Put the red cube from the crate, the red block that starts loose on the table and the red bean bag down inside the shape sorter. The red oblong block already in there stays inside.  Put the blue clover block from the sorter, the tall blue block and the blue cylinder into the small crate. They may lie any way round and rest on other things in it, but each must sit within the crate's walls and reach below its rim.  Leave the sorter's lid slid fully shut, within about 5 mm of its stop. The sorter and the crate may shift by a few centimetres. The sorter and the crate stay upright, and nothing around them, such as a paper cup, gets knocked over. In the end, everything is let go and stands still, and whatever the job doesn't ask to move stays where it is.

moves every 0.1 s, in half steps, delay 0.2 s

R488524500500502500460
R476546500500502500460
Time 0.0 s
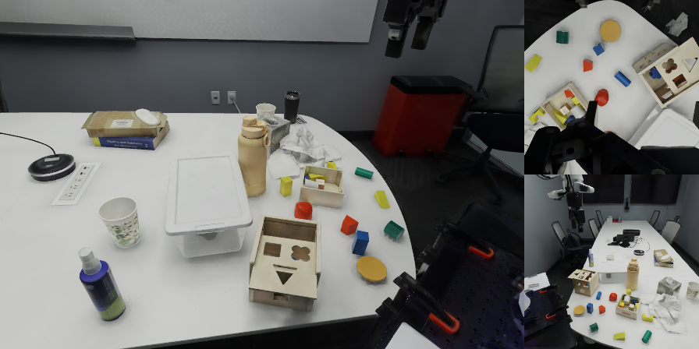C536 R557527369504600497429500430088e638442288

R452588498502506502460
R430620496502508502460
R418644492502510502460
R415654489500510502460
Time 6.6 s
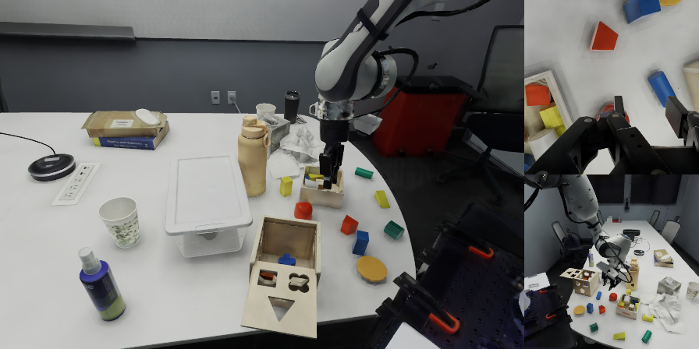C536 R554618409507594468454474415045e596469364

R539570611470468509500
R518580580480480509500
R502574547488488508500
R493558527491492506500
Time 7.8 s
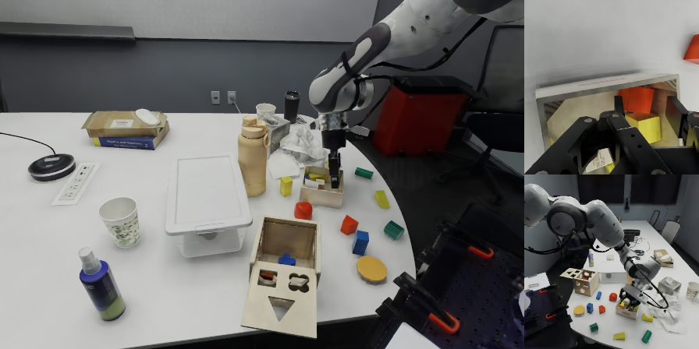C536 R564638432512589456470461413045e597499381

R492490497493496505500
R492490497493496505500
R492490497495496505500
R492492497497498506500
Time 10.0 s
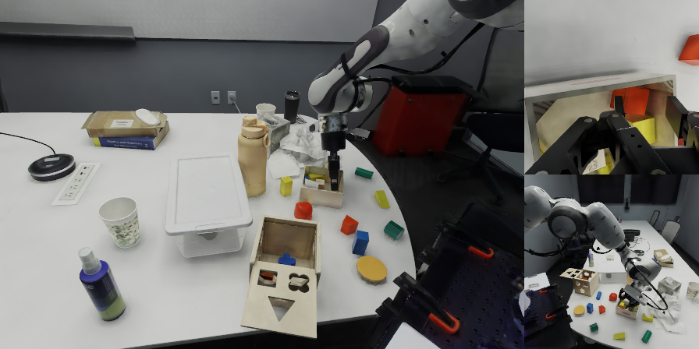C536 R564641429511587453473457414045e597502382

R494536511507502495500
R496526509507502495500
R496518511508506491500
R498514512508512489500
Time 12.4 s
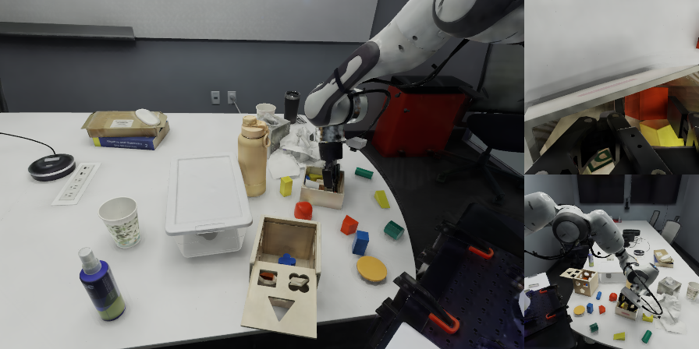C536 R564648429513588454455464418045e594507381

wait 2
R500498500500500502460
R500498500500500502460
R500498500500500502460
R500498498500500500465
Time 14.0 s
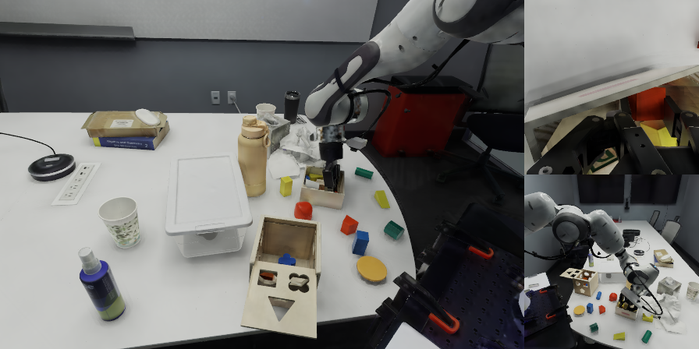C536 R564647430512588455455464418035e594507381

R502450513498500500467
R505434507496500497467
R506412501496500497467
R507394497
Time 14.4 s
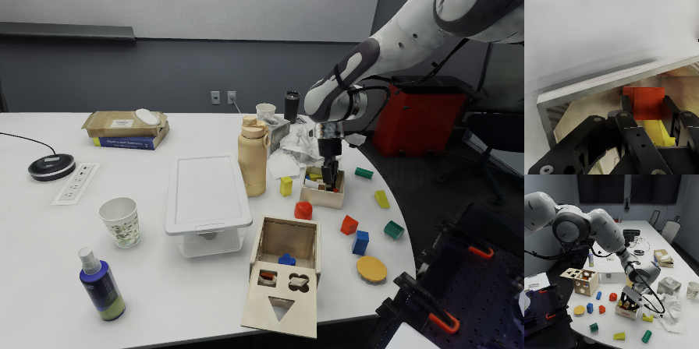C536 R562644433511589456455465418033e594505381

R497370469499504496490
R490352441499508494490
R471368391504516489490
R455388352507524485490
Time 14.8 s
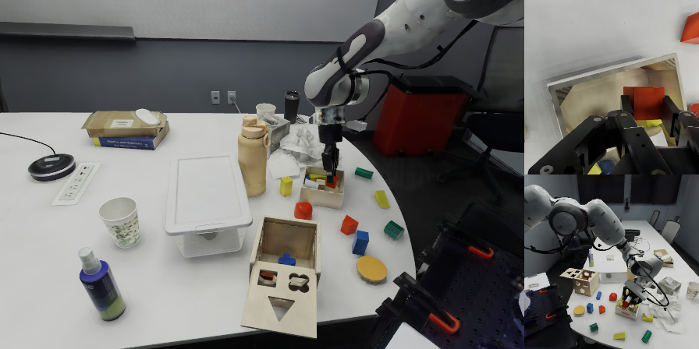C536 R561631434511590457456466417033e594496378

R446414326511528482490
R441430315516528480490
R446436314518530481490
R449434320518532481490
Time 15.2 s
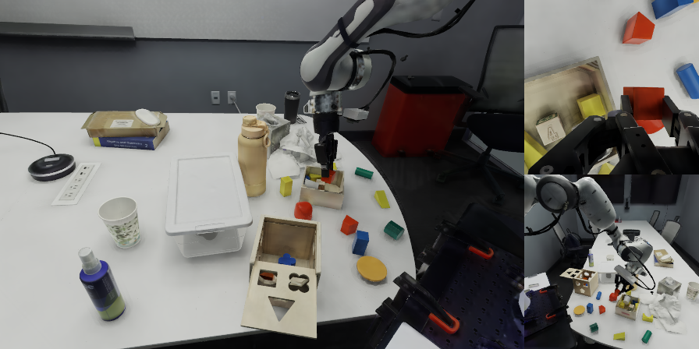C536 R550619415512590459446471421033e592478369

R451432327518532481490
R452430333520532481490
R450432337520534481490
R448434336521534483490
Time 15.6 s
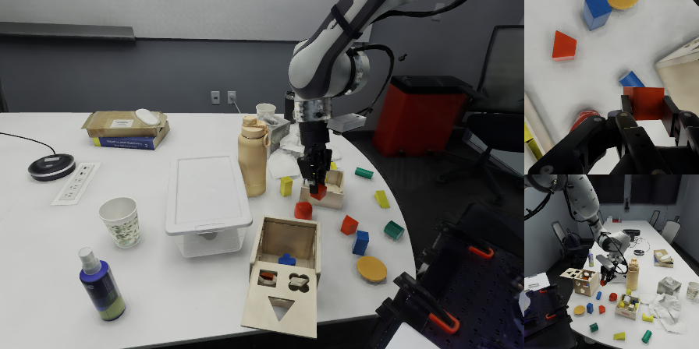C536 R538613389515592464435482427033e587465356

R447436340521534483490
R446436344521534483490
R460460379517528487490
R475484412514522490490
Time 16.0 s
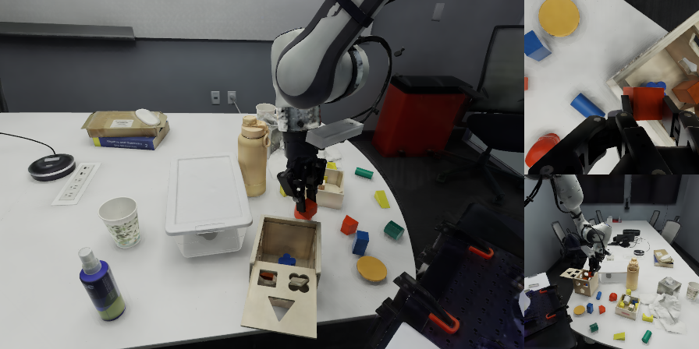C536 R527605365519594470424494435033e583457343

R489504445509518494490
R498516467507516495490
R501520482505514497490
R499522492502510498490
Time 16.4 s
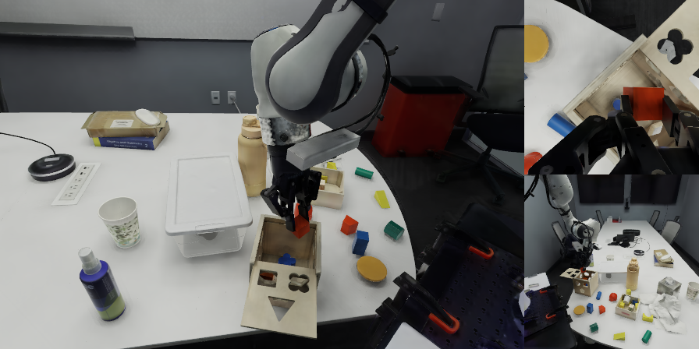C536 R522605352520594474420500440033e582454336

R499520496502508498490
R499518496500508498490
R500512498500508498490
R498506498502506498490
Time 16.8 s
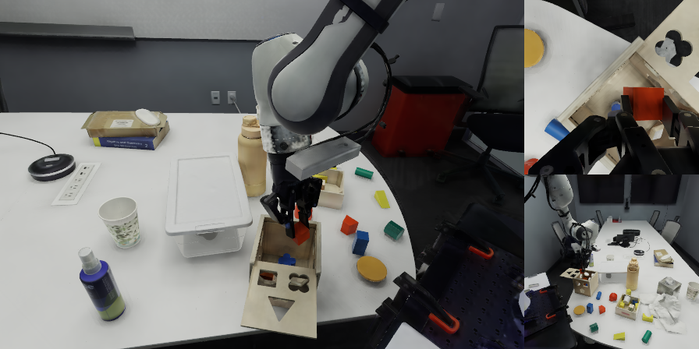C536 R522607351520595474419501441033e581455336

R498502500502506498490
R498500500502506498490
R500500500503506496490
R500500500503506496490
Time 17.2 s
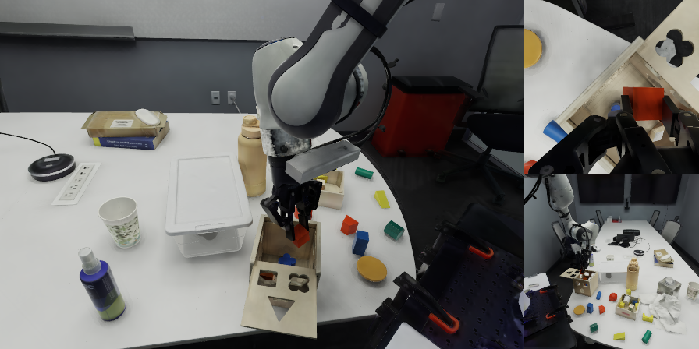C536 R522608351519595474419500441033e580455337

R500500500502506498490
hold
hold
hold
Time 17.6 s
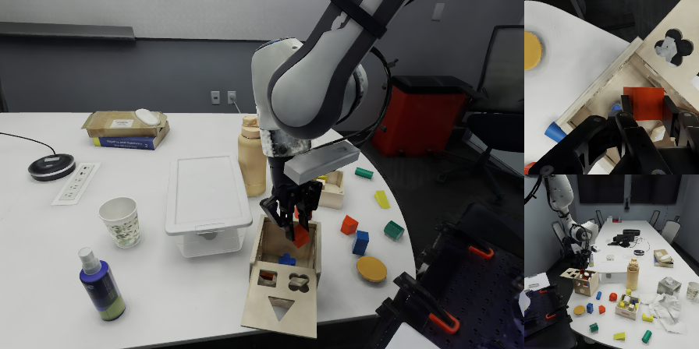C536 R522608351520595474418502443033e580456336

hold
hold
hold
R498520498496500497490
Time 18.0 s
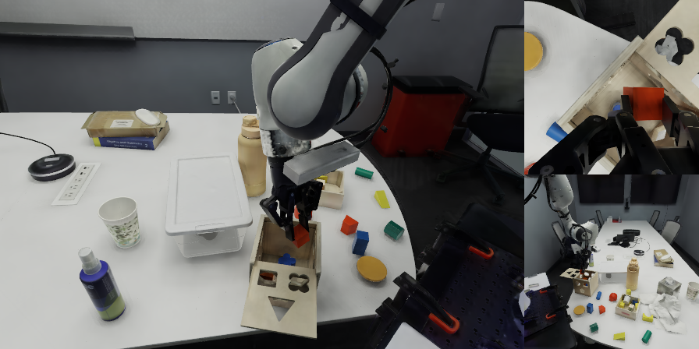C536 R522608351520595474417502444033e579456336

R499540496495500495490
R496564497495500495490
R489584502
R487596504
R489600504
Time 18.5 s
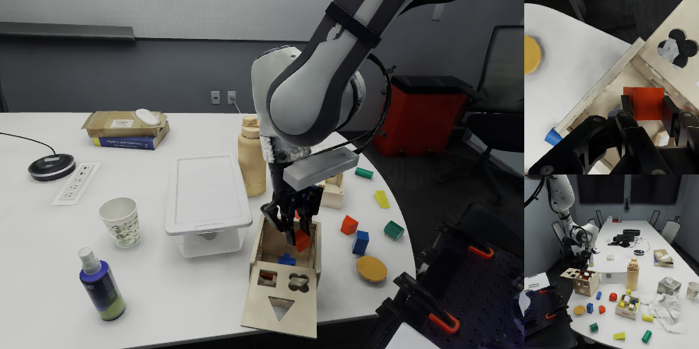C536 R523614350521594473417502445033e576459338

R491600503
R494598501
R496586501
R496576501
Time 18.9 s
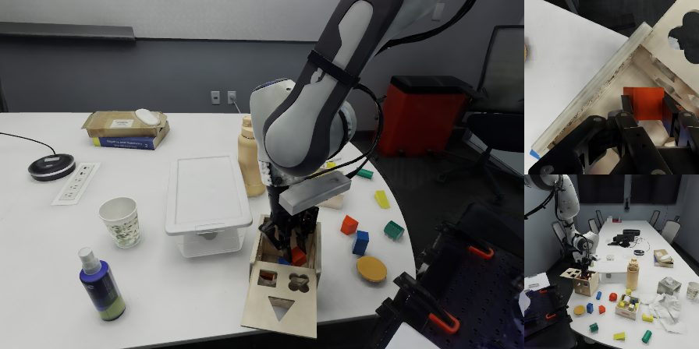C536 R523627350521594472416502446033e570467343

R495564503
R495556503
R499548504
R502544502
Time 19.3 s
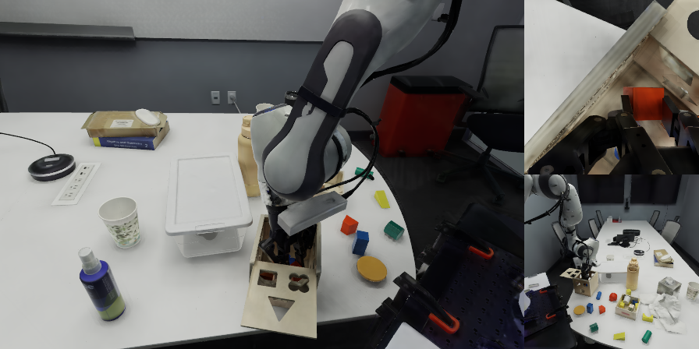C536 R523635349521593471416502446033e566473345

R501532504502494500490
R499522504500494500490
R499514504500494500490
R499510506500494500490
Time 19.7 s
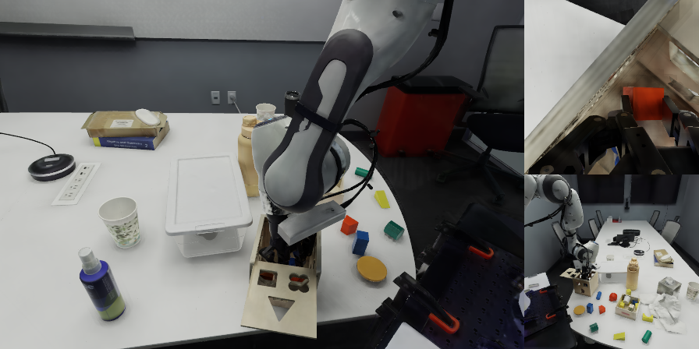C536 R524641348521594471416502447033e564477347

R499508506500494500490
R499508506500494500490
R499508504500494500514
R500506502500496500510
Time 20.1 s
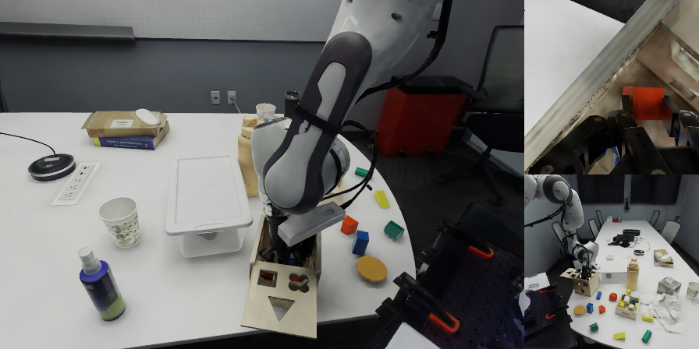C536 R524641349521594472416502445033e564478347

R500504502500498500510
hold
hold
hold
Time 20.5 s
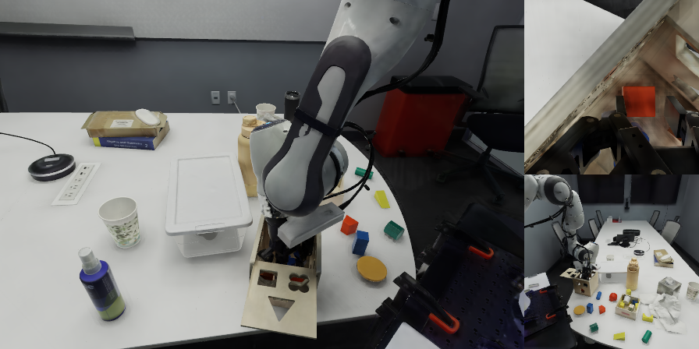C536 R523642349521594473417502444042e563478347

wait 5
R505480497
R507462495
R507442495
R509424494
R507402495500500500506
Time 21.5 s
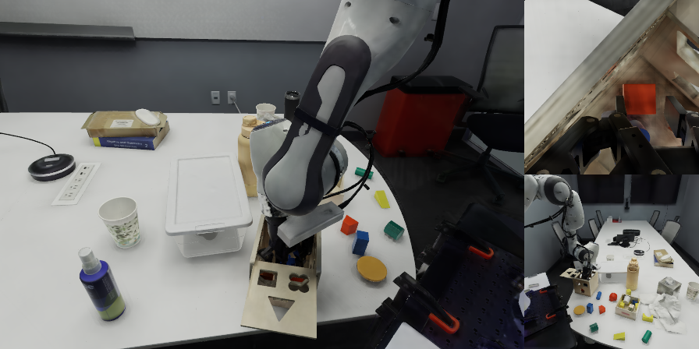C536 R523641350521594473417502444042e564477347

R504386501502500500506
R500402512523500508500
R500424522544498516500
R502456525559496521500
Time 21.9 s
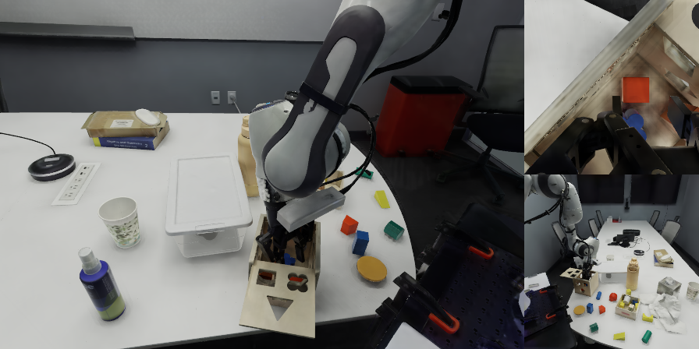C536 R521630353519595476417502444049e567470342

R503478519565496524500
R504492503546498518500
R505498495525500510500
R505498497511502506500
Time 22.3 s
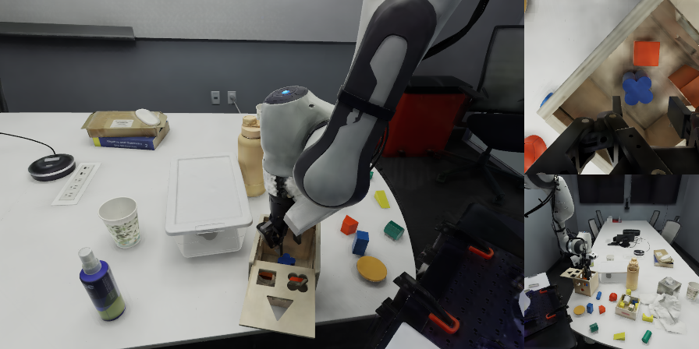C536 R520627358509599506419511443049e566464332

R503500509506504503500
R505502509
R504502503
hold
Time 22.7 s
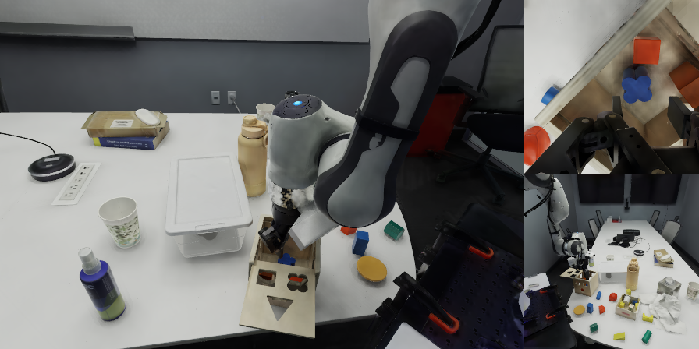C536 R520627358507599509418511444049e564464327

hold
hold
R498522502
R495542503
R497556504502500498500
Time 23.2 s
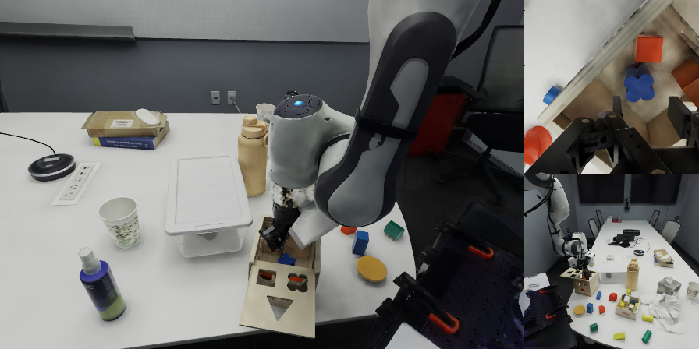C536 R520628359507599510418511444049e563465327

R495564507
R493562507
R491558506
R491552505
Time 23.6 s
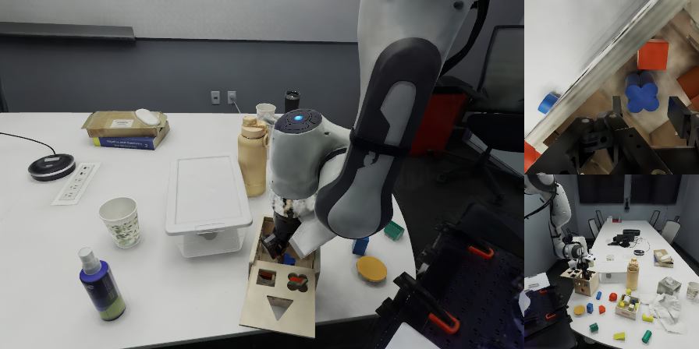C536 R521635358508599510418512444049e559470328

R493544503
R493530503
R495518503
R495508503
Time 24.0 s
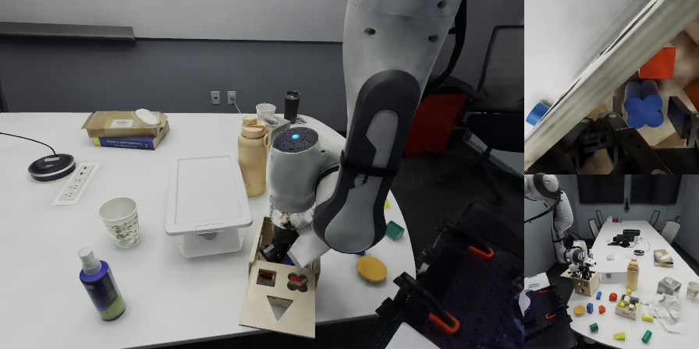C536 R521642358508599510418512444049e555476329

R495504503
R495502503
R496502501
R496502501502502500460
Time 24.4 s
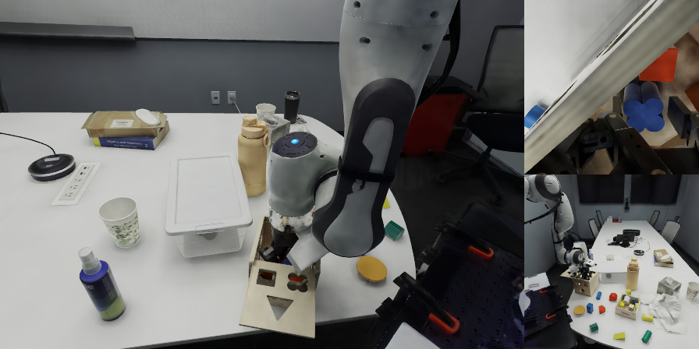C536 R521642359508599510418512444049e554477329

R498502500502502500460
R498502500502500500460
R498500500500500500462
R500500500500500500462
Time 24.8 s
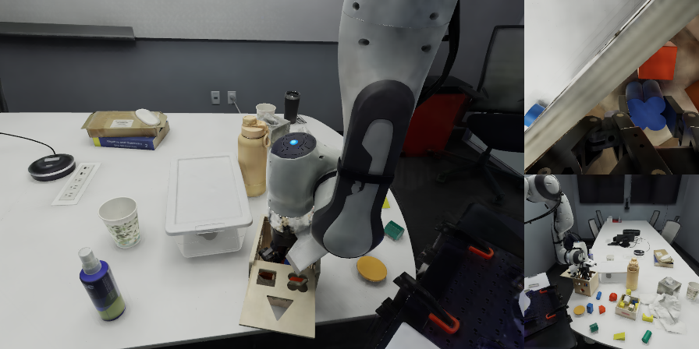C536 R520643359508599511418513444038e554477328

R500502500500502500462
hold
hold
hold
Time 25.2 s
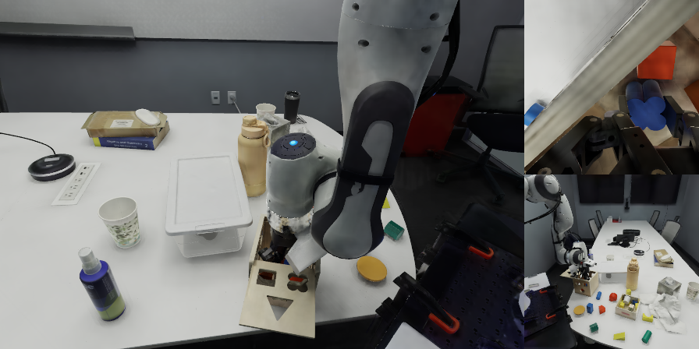C536 R520643359508599511418513445038e554477327

hold
R504482499
R507462495
R511442494
R516424491
R520392489
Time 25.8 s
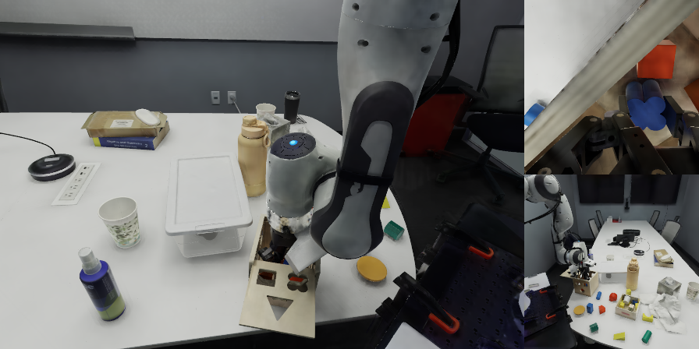C536 R520642359507599512417513445038e555476327

R522366488
R524330488
R525306486
R531292487496496497490
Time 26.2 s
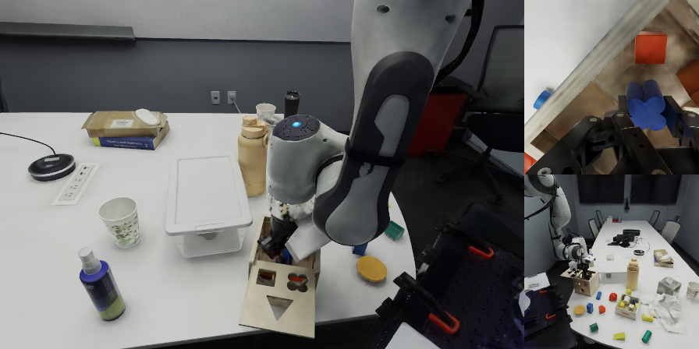C536 R519630360506599513417512446038e562466324

R536288490496496497490
R563350534496482497490
R588414577497470495490
R608476615497460495490
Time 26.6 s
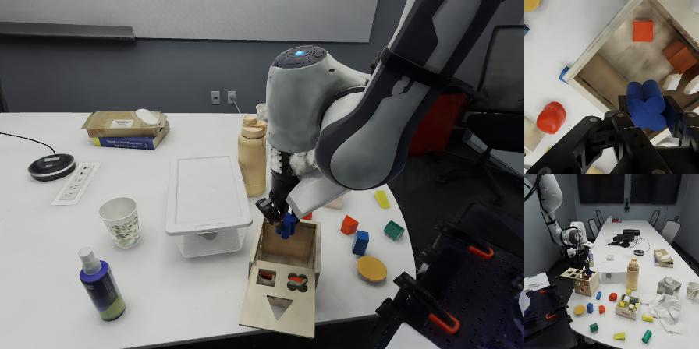C536 R518604361506599512417512445038e577452322

R614514638499458494490
R604528646499456496490
R594536647500454498490
R584538645500454498490
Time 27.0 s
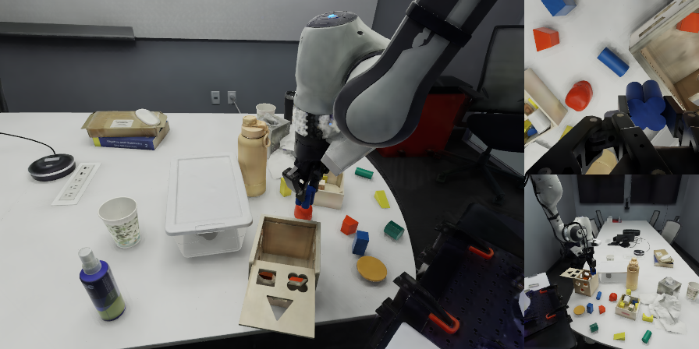C536 R533602380506599513428513432038e585449327

R576540645500454500490
R569540648500454500490
R567542652498454500490
R566542656498454500490
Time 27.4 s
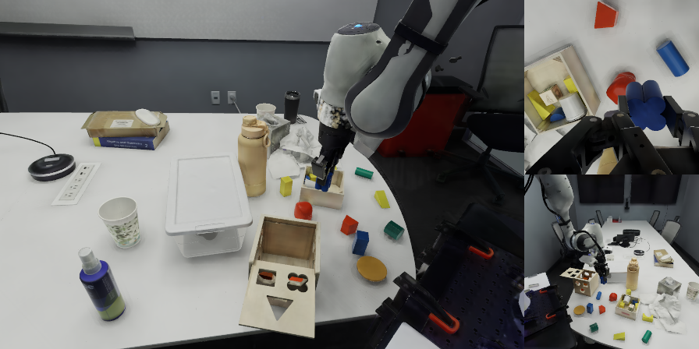C536 R547607402504599514444514418038e587453339

R563542659500454502490
R564540657500456502490
R564540657500456502490
R544544619500466502490
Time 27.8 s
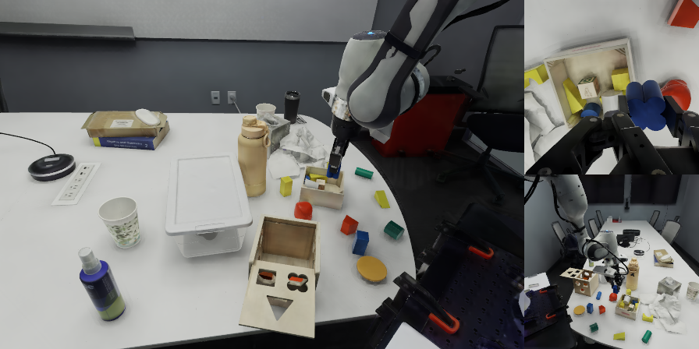C536 R559614425502599515463514408038e592461354

R526548582500474502490
R508546546498482500490
R497542530498486500490
R494530521500488500490
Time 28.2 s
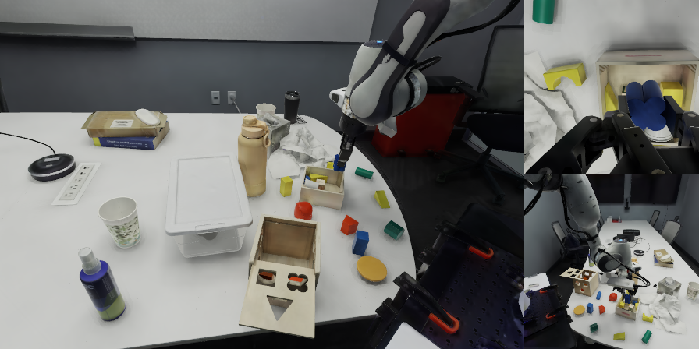C536 R567621439500599514474514404038e597469365

R497522518502490502490
R501512516502492502490
R501504514502492502490
R502496513502494502490
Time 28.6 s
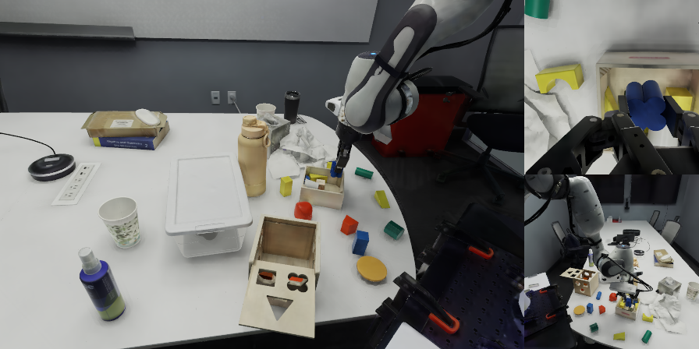C536 R566627440500599514476513404038e596474369

R502492513502494500490
R502488513502494500490
R502488511502494500490
R502488511502494500490
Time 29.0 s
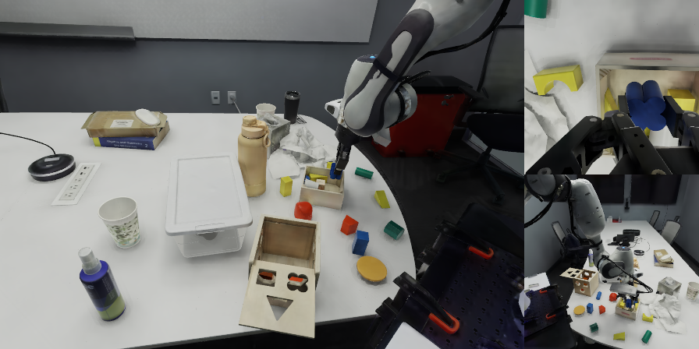C536 R566628441500599513476513404038e596475369

R503488509502494500490
R505490507
R503490505
R504492503
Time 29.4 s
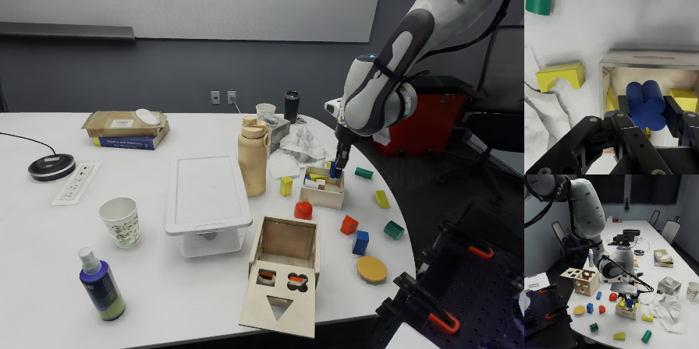C536 R566628442500599514478514403038e596475370

R500494498
R498494498
R499494496
R501494496
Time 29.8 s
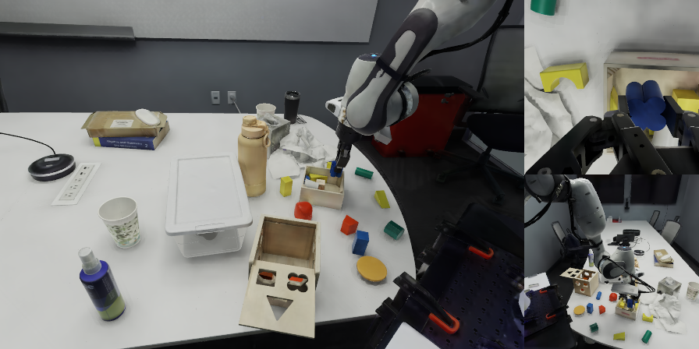C536 R566627442499599514479514403038e597475370

R503494496
R503496496
R503498494
R503500494
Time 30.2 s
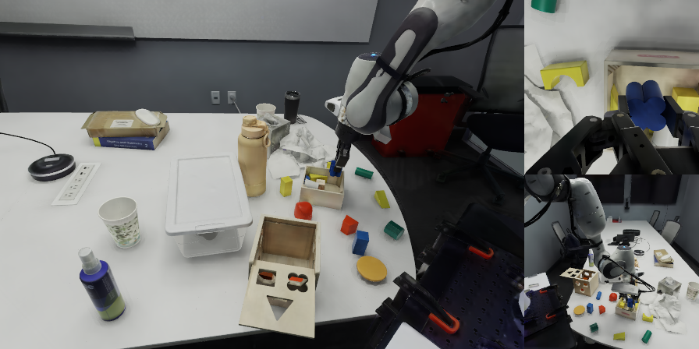C536 R566627443499599515479514403038e597475370

R503500494
R503500496
hold
hold
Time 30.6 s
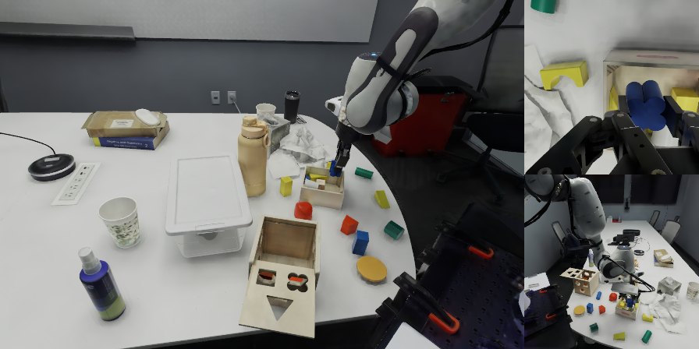C536 R566627442499599514479514403038e597475370

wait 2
R501522504
R498546510
R498572510
R496594513
R493594517
